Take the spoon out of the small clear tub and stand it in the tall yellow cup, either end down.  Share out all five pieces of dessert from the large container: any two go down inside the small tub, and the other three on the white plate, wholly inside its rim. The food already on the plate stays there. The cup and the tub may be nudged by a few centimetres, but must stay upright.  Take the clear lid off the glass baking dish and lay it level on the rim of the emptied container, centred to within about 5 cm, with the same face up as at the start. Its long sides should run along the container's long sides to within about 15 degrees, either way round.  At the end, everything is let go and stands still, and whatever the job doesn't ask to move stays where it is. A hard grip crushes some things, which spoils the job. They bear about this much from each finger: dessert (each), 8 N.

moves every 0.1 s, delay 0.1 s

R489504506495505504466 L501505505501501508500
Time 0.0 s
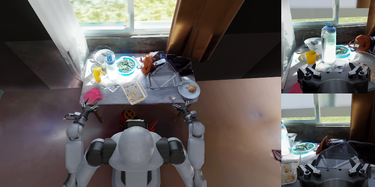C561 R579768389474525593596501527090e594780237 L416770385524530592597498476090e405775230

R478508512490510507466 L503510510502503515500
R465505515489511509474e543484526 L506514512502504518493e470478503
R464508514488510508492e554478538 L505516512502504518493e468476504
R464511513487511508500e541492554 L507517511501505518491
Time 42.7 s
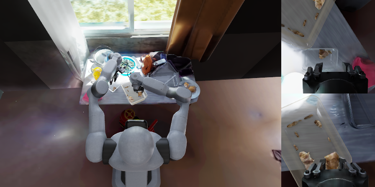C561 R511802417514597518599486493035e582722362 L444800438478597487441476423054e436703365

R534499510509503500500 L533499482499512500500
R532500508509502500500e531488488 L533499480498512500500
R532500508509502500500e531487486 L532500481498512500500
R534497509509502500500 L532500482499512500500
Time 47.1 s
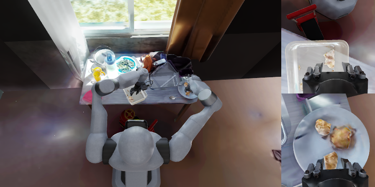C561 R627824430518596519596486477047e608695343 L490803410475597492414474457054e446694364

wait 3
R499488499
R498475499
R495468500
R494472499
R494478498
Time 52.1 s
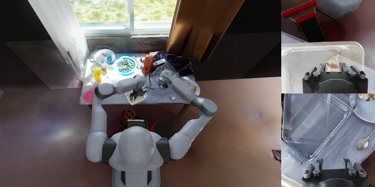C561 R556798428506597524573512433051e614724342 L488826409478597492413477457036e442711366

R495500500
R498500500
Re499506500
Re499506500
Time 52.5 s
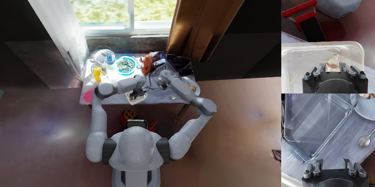C561 R555798428506597524572513432051e613725342 L487826409478597492413477457036e441711366

hold
hold
hold
L503485501
L506471503
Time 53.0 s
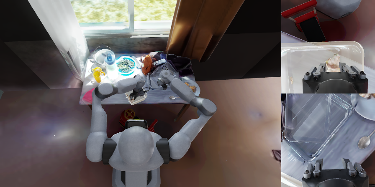C561 R555798428506597524572513432051e613726342 L488823409477597492413476457036e441710366

L507475504
L505475503
L503470499
L504460503
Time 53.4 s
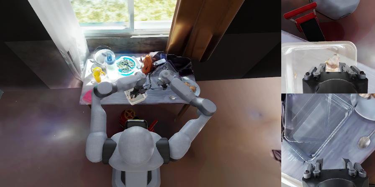C561 R555798428506597524572513432051e613727343 L489812410477597492413476457036e441705366

Re499507500 L503474503
R487501498499503501500e493510505 L496479508501499499500
R473503495498505503500 L487476511501498498500
R477502496499503502500 L489478512
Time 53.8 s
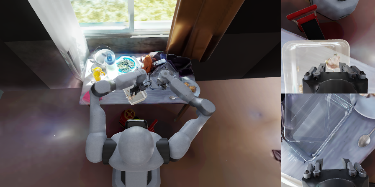C561 R550798428505597523569513429051e611729344 L487804412478597492413477456036e439700365

R478503495498504502500 L485488516502497499500e495487497
R472503494498505503500 L480498518502496499500e495492497
R463504493498505503500 L472497526503494499500
R465504493497506503500e479515513 L471497526503494498500
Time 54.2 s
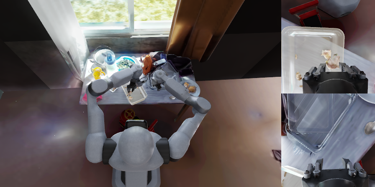C561 R537799425503598520563514424051e603732350 L479800421481598494416481450036e435697364

R465504493497506503500e477517512 L472499525503495498500
R465504494498506503500 L472500524503495498500
R466503494498506503500 L473501524503494498500
R466503494498506503500 L472500524503494498500
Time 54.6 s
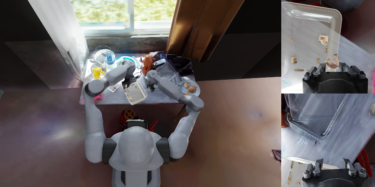C561 R525801423501598518557514419051e596735354 L469800429484599496419485444036e431698363

R466504494497506503500 L472501524503495498500
R465504493497506503500 L472502524503495498500
R466504493498506503500 L472503524503494498500
R466504493498506503500 L472503525503494498500
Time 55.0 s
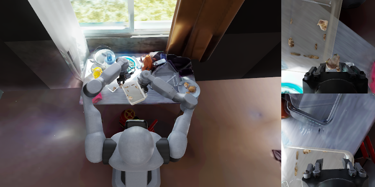C561 R509802421498599514548514413051e585737359 L458801439487599499423490437036e428702363

R466504494497506503500 L472502525504494498500
R466504494497506503500 L472502525504494498500
R480502496498504502500 L482502515502497499500
R482502496499503502500 L484502513501497499500
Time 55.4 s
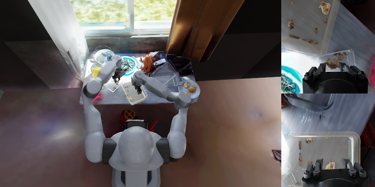C561 R498803419495599512542513410051e577738362 L448802447489599502427494432036e427706364

R481502497498504502500 L486502514502497499500
R477503495498504502500 L484501516502496499500
R488502498499503502500 L492500509
R491501498 L498500504
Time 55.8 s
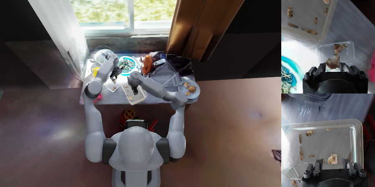C561 R491804418494599511538512408051e573739363 L443803451490599504430495429036e428708364

R490501498499502501500 L503500501
R488501498 L503500501
R491501498499502501500 L503499500
R493501499 L503499500
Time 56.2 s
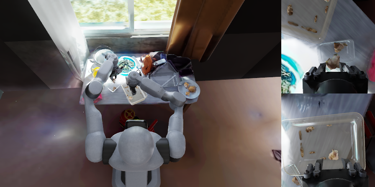C561 R487804417493599510536512407051e570740363 L443803451490599503430495429036e428708364

R493501499499502501500 L502499500
R492501498
R493501498499502501500e494507499
R496501499e496507499
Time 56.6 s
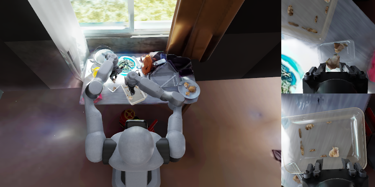C561 R484805417492599510534512407051e568740363 L444803451490599504430496429036e428708364

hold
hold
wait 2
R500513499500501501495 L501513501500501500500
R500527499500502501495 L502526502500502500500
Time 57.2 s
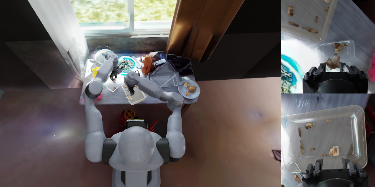C561 R484806417491599510533512406050e568743363 L445804452491599504429496429036e429710364

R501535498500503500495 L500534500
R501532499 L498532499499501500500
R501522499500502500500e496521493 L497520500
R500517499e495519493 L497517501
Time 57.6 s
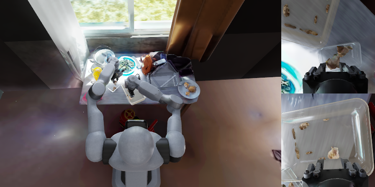C561 R485818417492599511530513405046e567749361 L445815452491600503428496431036e432716365

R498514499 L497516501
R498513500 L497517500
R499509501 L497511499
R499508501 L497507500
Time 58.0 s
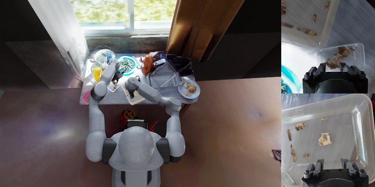C561 R484823417491599510529512405046e566754359 L445820452491600503428496431036e433719365

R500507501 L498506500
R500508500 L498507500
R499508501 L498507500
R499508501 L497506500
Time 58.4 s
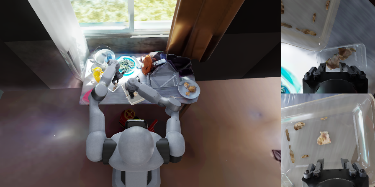C561 R484826417491599510529512405046e566755358 L445823452491600503428496431036e434721365

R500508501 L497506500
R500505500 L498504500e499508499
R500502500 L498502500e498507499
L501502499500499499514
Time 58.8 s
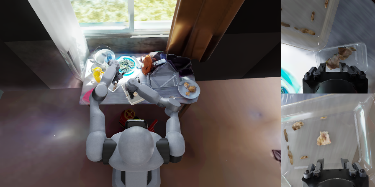C561 R484827418491599510529512405046e565756358 L446824452491600504427496432036e434722365

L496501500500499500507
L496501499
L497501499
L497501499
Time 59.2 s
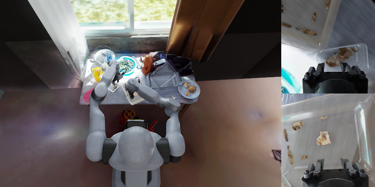C561 R484827418491599510529512405046e565756358 L445824452491600504428496431043e434723365

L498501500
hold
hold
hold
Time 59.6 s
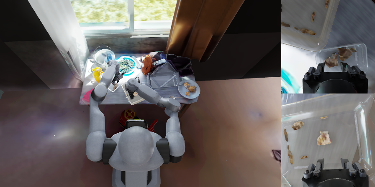C561 R484827418491599510529512405046e566756358 L445824452491600503428496431043e433722365

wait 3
R505487504 L500486500
R510473509 L501473500
R518476517500497499500 L502463502
R522487521500495499500 L502462502
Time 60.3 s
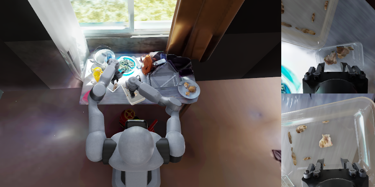C561 R488821422492599510533512406046e567753359 L444814452490599503428495431043e431718365

R518497514 L502475501
R513502510500499499500 L501479501
R507504507 L500480499
R508505507 L500478501
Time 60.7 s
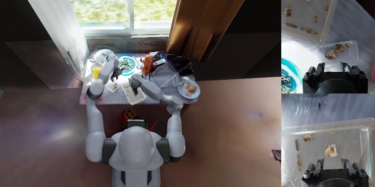C561 R493821426493599510535512407046e569751360 L444806452490599503428495431043e429713365

R507505506500499500500 L501481501
R505504504 L501488500
R503507502 L501494500
R501508501 L501498500
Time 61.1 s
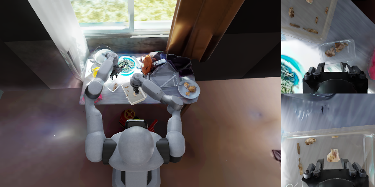C561 R495823428493599511537512408046e569751360 L444801452491599504428496431043e429710364

R501509500
R499508500e497508497
R499508500e496508497
R499508499
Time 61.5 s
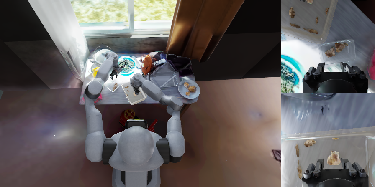C561 R495827428493599510537512408046e568753359 L445801452491600503428496431043e429710364

R500505500
R500502500
hold
R500500500500500500482
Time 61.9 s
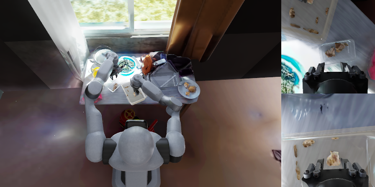C561 R495828428493599510536512408044e567754359 L445801452491600503428496431043e429710364

R500500500500500500482
R500500500500500500487
hold
hold
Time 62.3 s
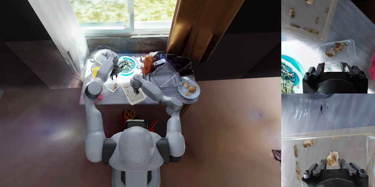C561 R495828428493599510536512408031e568754359 L445801452491600503428496431043e428710364

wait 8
R501487499
R502474497
R501459499
R500453500
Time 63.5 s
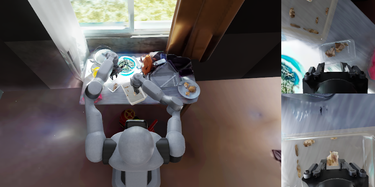C561 R496817427494599509536511408031e570748360 L445801452491600503428496431043e428710364

R499450500
R499449500
R501468501
R502488502
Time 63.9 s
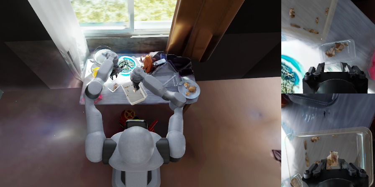C561 R496801427493599511537512408031e572740363 L445801452491600503428496431043e428710364

R502502498
R501501499
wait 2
R515500500502502501500
R529499501505503501500
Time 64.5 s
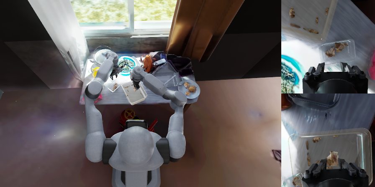C561 R498802427493599511536513408031e575739362 L445801452491600503428496431043e428710364

R536499502507504502500
R532498501508503502500e534516483
R532498500508503501500e532517481
R531499499507503502500
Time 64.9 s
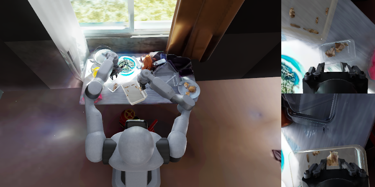C561 R513802428493597522530523407031e589743355 L445801452491600503428496431043e428710364

R531498501507503502500
R533498502507503502500
R533497502507503502500
R534498501507504501500
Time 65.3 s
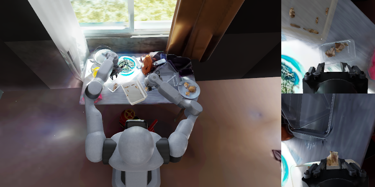C561 R527802428492595531525532409031e601747347 L445801452491600503428496431043e428710364

R533498501508504501500e525512474
R532498501508503501500e523514473
R533498501507503502500
R533498502507503502500
